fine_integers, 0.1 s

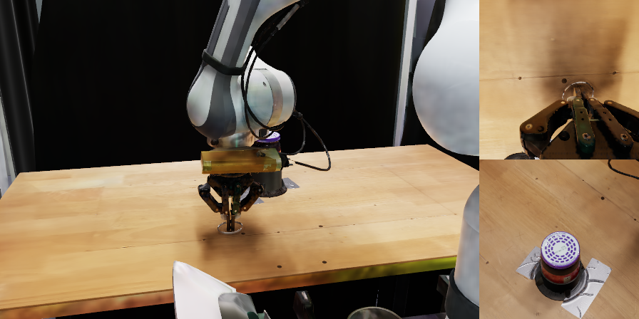R 476 215 13, 1 1 -100, 1 100 1, 0. Camera -320 298 435, 93 -12 -34, -13 -99 -1
47581,21508,1314,165,31336,161,33

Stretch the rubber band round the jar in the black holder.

45684,20497,1114,159,31452,26,0
